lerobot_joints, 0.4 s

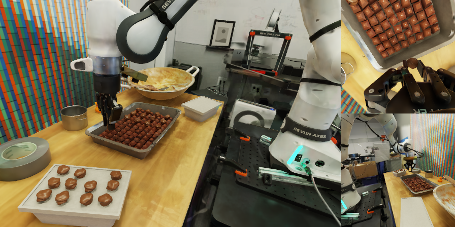R joints 4 31 22 -111 -16 139 -32, 564 261 104, -1 1 -100, -92 40 1, 24. Camera 194 665 417, 34 -83 -44, -90 -42 11
{"j1.pos": 3.6, "j2.pos": 30.9, "j3.pos": 22.2, "j4.pos": -110.6, "j5.pos": -15.7, "j6.pos": 138.7, "j7.pos": -31.6, "grip.pos": 29}

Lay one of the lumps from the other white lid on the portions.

{"j1.pos": -4.9, "j2.pos": 34.4, "j3.pos": 18.9, "j4.pos": -106.6, "j5.pos": -15.4, "j6.pos": 138.7, "j7.pos": -44.1, "grip.pos": 28}
